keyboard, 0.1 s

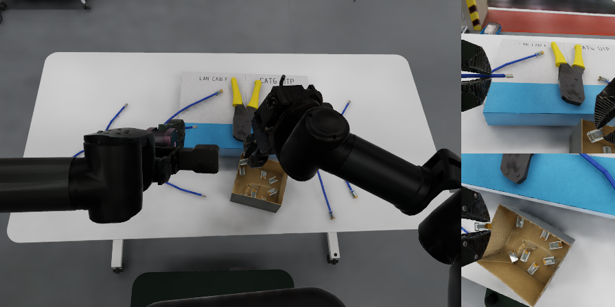R 89 743 310, -23 97 -6, 26 0 -97, 12. L -75 712 370, 18 71 68, 4 68 -73, 4. Camera 862, 6 92 40, 100 -6 0

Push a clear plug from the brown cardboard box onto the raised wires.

R> a9 r1 w11 k1 j1 x12 L> x4
